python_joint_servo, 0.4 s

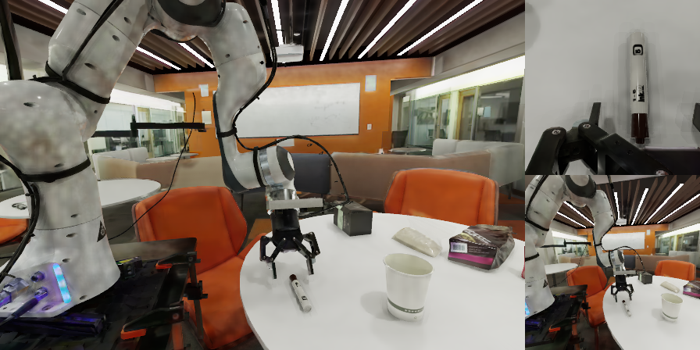R joints 11 34 6 -128 -58 134 -26, 454 29 24, 0 -60 -80, -100 -4 3, 88. Camera 312 -527 385, 13 97 -18, 99 -14 -4
arm.servo_j([0.184, 0.601, 0.100, -2.242, -1.020, 2.333, -0.455])
arm.gripper.move(0.088)

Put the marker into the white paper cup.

arm.servo_j([0.169, 0.620, 0.085, -2.243, -1.045, 2.389, -0.418])
arm.gripper.move(0.048)
